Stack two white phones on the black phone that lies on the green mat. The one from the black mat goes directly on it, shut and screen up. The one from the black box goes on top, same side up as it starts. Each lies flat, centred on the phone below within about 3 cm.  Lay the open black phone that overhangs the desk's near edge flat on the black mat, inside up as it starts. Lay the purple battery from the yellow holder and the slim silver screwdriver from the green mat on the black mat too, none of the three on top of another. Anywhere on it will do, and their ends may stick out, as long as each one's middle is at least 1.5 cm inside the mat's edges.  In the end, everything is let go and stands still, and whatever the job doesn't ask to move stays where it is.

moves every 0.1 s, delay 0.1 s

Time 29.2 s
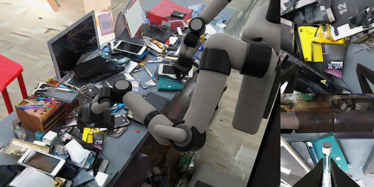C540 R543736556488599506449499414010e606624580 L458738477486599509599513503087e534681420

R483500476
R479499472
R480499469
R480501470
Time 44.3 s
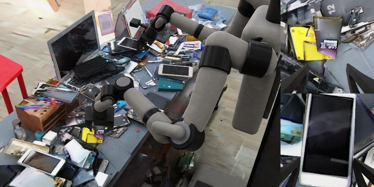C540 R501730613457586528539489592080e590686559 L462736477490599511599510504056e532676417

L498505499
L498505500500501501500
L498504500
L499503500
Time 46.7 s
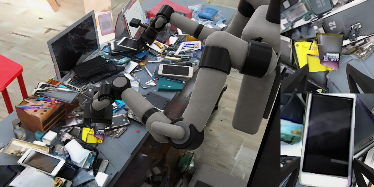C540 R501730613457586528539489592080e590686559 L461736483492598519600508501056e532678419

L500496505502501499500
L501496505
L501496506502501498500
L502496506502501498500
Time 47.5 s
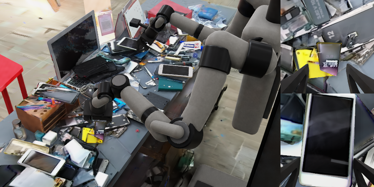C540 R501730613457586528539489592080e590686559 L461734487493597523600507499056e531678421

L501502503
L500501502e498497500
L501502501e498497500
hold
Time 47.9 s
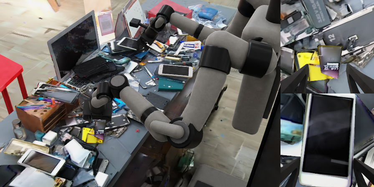C540 R501730613457586528539489592080e590686559 L461735488494597525600506499056e531679421

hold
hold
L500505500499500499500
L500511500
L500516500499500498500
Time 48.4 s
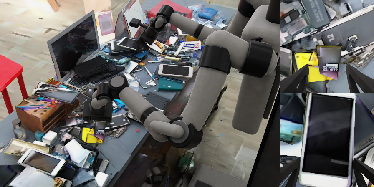C540 R501730613457586528539489592080e590686559 L461736487495597524600505499056e531679421

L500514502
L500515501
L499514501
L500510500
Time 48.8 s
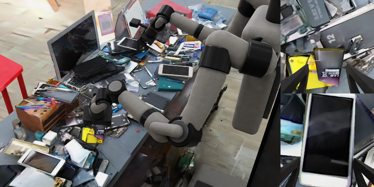C540 R501730613457586528539489592080e590686559 L461742488496597524600504499056e531680423

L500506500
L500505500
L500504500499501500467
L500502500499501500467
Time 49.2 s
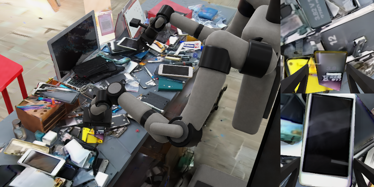C540 R501730613457586528539489592080e590686559 L460743488496597524600504499050e532681424

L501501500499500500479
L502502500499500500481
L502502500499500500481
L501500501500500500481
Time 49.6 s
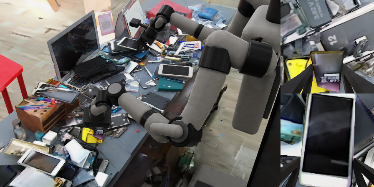C540 R501730613457586528539489592080e590686559 L460744488496597523600505498043e532681424

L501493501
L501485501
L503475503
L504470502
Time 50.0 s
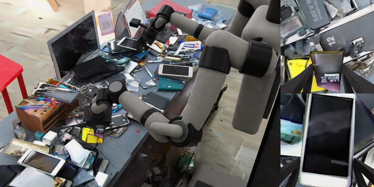C540 R501730613457586528539489592080e590686559 L461741488496597523600504499043e531680424

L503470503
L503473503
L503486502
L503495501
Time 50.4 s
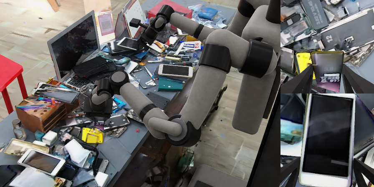C540 R501730613457586528539489592080e590686559 L462732489495597523600505499043e530677421

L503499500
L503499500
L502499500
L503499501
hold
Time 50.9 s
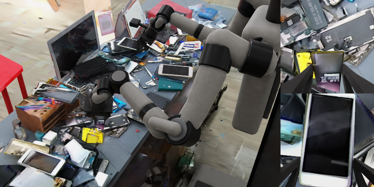C540 R501730613457586528539489592080e590686559 L462731489496597523600505499043e530676421

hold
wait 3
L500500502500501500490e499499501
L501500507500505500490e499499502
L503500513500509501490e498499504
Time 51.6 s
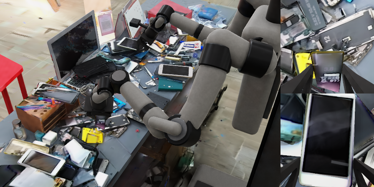C540 R501730613457586528539489592080e590686559 L463731490497597524600504497043e530676421

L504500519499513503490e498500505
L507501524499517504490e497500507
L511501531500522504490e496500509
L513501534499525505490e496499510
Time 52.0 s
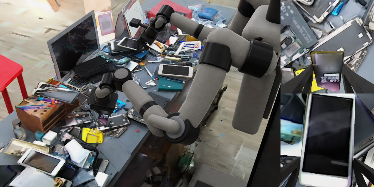C540 R501730613457586528539489592080e590686559 L467731498499597524597507476043e529676423

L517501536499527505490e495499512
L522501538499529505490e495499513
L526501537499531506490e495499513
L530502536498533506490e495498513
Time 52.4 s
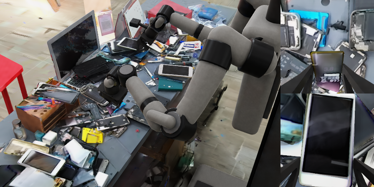C540 R501730613457586528539489592080e590686559 L476732512503597523579512440043e527675427

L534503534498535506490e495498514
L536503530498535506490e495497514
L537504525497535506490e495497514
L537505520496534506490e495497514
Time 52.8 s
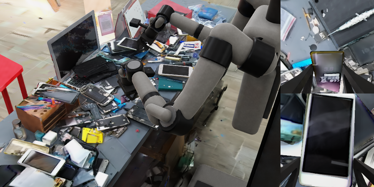C540 R501730613457586528539489592080e590686559 L493734525507598518539514409043e526674432

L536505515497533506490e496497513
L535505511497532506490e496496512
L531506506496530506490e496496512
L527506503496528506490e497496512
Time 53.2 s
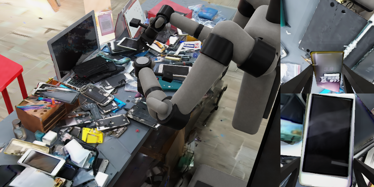C540 R501730613457586528539489592080e590686559 L509736530507599511492512401043e524673436

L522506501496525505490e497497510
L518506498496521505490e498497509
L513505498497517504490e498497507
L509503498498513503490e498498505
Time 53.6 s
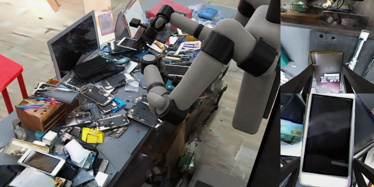C540 R501730613457586528539489592080e590686559 L519738529504600504459506409043e523672440

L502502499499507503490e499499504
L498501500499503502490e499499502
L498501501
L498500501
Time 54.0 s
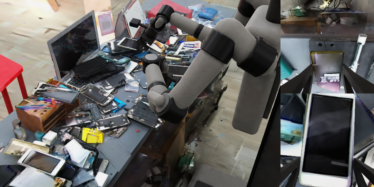C540 R501730613457586528539489592080e590686559 L521739529503600503451504413042e523671441

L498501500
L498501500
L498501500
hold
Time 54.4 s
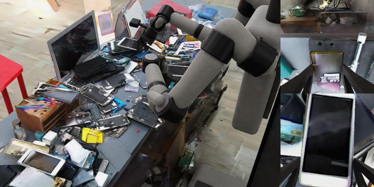C540 R501730613457586528539489592080e590686559 L521739529503600502451503413042e523671441

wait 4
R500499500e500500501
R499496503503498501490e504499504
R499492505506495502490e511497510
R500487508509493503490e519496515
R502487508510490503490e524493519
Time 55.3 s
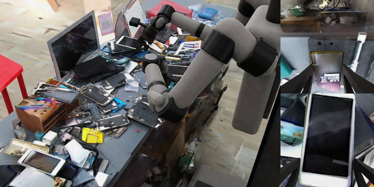C540 R500728614453583530534486593080e593685561 L521739529502600502451503413042e523671441

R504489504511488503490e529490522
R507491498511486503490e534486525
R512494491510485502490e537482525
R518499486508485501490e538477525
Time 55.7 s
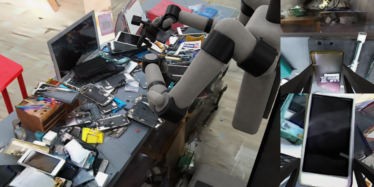C540 R500723612443576531517475595080e604680570 L521739529502600502451503413042e523671441

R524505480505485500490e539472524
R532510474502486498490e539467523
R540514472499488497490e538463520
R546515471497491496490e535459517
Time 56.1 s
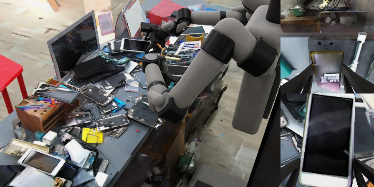C540 R508725601436574520496471596080e619669579 L521739529502600502451503413042e523671441

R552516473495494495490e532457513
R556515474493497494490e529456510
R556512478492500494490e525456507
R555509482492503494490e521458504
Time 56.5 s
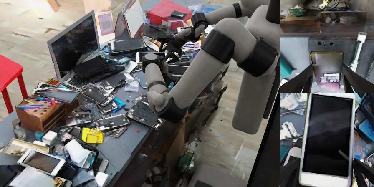C540 R528731587440579506486482597080e631653583 L521739529502600502451503413042e523671441

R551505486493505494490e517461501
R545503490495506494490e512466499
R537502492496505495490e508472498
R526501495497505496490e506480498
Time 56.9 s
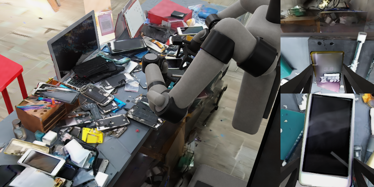C540 R546733579446584500490493599080e637639584 L521739529502600502451503413042e523671441

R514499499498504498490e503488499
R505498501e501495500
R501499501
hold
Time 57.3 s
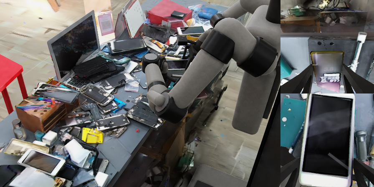C540 R552733578448586500494496600080e639634584 L521739529502600502451503413042e523671441

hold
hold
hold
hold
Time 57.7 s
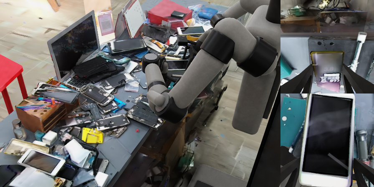C540 R552733578448586500494497600080e639634584 L521739529502600502451503413042e523671441

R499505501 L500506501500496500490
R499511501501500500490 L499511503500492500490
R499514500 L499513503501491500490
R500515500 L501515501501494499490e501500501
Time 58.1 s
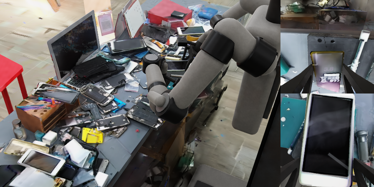C540 R551735578448585500494497600080e639636584 L519741530500600502456502410042e523672441

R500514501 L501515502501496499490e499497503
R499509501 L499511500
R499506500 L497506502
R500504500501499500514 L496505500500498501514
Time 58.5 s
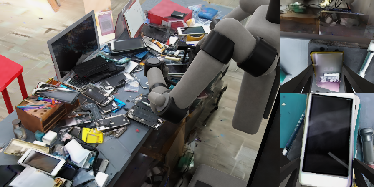C540 R551739578448585500495497600080e639640584 L521745530502600503459503409042e524673442

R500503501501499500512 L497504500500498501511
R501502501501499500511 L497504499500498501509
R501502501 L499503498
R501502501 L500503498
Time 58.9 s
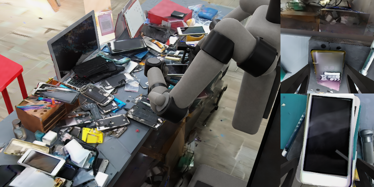C540 R551739578447585500494496600089e638641584 L520745531500600503460503408052e524673443

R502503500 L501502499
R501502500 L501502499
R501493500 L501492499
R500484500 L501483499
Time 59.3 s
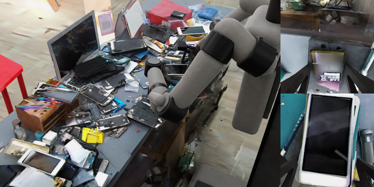C540 R551739578448585501494495600089e639640584 L520745531500600503461503408052e524672442

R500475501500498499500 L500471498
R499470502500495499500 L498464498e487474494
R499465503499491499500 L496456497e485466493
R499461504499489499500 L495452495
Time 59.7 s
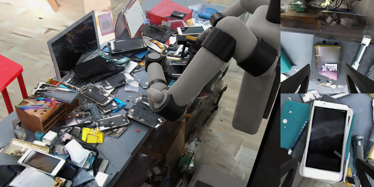C540 R550730579447585498489495599089e639632583 L521736530502600503461504408052e521668440

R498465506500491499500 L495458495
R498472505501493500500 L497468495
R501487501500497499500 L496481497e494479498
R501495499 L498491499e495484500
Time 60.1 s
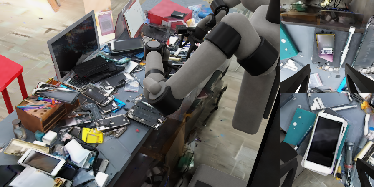C540 R549718581448585493477494597089e640621582 L520723528501600503461503408052e518659437

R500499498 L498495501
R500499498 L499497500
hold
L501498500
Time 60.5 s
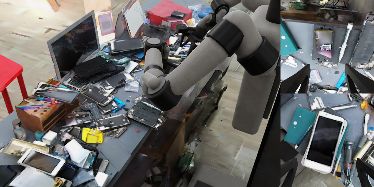C540 R550718581449585493477494597089e640620582 L519721528500600503460502408052e517655438

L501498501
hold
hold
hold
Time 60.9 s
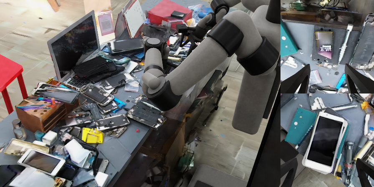C540 R549718580449585493477495597089e640620582 L520721528500600503461503408052e517655438

hold
hold
hold
hold
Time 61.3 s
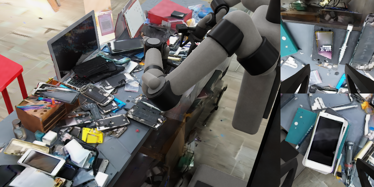C540 R550718580449585492477495597089e640620582 L520721528501600503461503408052e517655438

hold
hold
hold
hold
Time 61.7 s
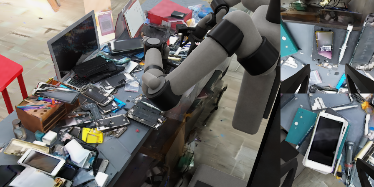C540 R550718580449585492477495597089e640620582 L520721528501600503461503408052e517655438

hold
hold
hold
hold
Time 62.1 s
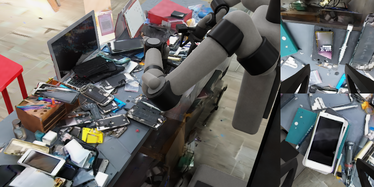C540 R550718580449585492477495597089e640620582 L520721528501600503461503408052e517655438

done
